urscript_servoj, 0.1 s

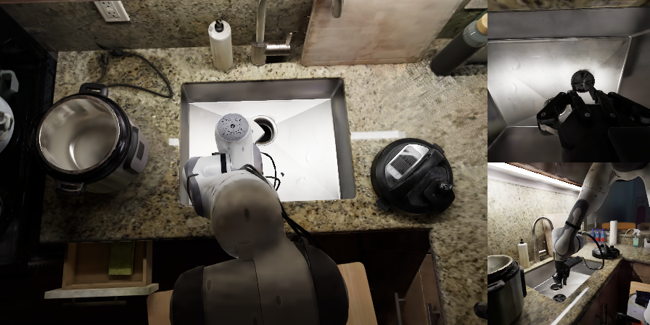R joints -4 15 3 -140 0 156 8, 484 -9 -50, -1 0 -100, 12 99 0, 35. Camera 242 4 989, 23 -4 -97, -15 -99 0
servoj([-0.0712, 0.2702, 0.0504, -2.4428, -0.0053, 2.7210, 0.1326])
rq_move(154)

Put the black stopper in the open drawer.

servoj([-0.0812, 0.3293, 0.0373, -2.4078, -0.0189, 2.7531, 0.1139])
rq_move(153)
